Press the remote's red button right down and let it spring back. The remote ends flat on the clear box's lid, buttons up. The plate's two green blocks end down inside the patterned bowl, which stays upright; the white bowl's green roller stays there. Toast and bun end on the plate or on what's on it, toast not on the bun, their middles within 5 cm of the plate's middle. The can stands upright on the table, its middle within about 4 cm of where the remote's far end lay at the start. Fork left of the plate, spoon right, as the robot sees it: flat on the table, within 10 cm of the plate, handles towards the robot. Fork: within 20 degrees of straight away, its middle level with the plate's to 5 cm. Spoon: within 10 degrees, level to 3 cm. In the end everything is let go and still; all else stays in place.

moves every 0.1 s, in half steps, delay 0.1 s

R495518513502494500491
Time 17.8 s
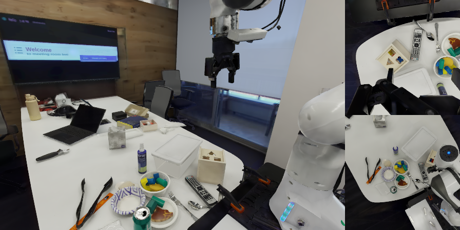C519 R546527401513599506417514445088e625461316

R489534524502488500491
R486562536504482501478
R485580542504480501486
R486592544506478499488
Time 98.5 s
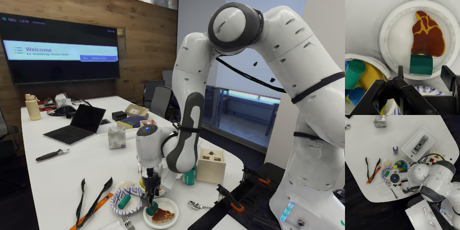C519 R484647385505599510466511406060e539485375

R484514507
R484512507
R485510505
R487508505
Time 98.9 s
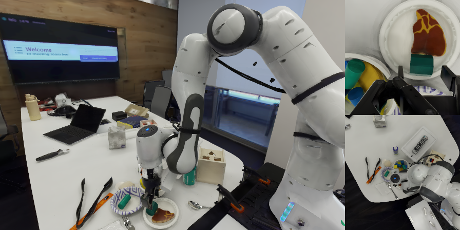C519 R484647386505599510467511406060e538485375

R491506504
R495502503
hold
hold
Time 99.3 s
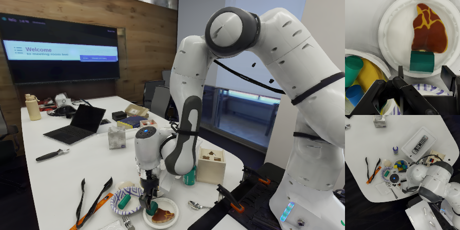C519 R482649386504599511467512406060e537487374

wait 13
R502510498500502498500
R502520498
R502526498500504500500
R502532498
R498536500
R496536499
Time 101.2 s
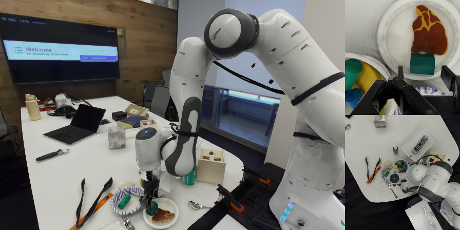C519 R483650386505599510465511407060e536488375

R494536501
R491536502502502500500
R489530502
R487524503
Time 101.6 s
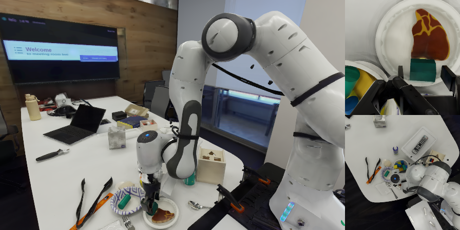C519 R484653386505599510464511407060e535490375

R487520503
R487518503
R487516503
R487516503
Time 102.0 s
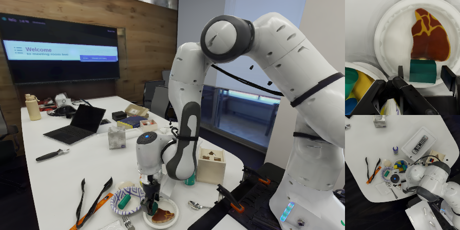C519 R484654386505599510464511407060e534491375

R489514502
R494512501
R496506501
hold
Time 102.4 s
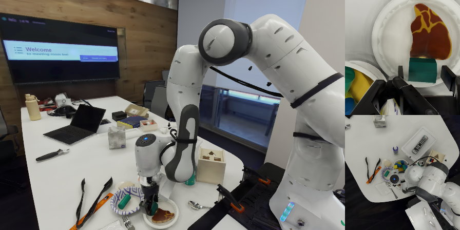C519 R483656386505599511464512407060e533492374

hold
R502496502
R502496500
R502496500
